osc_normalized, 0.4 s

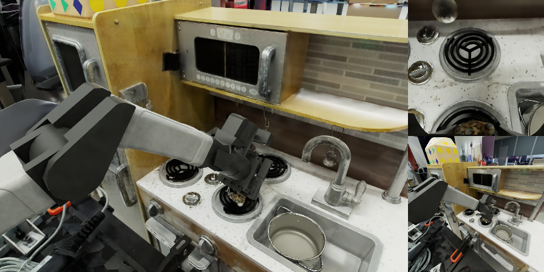R 635 -55 35, 68 -1 -73, -1 -100 0, 60. Camera 202 -324 543, 61 57 -55, 66 -75 -5

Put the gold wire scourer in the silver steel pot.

[0.002, 0.007, 0.003, 0.001, 0.002, -0.003, -0.22]
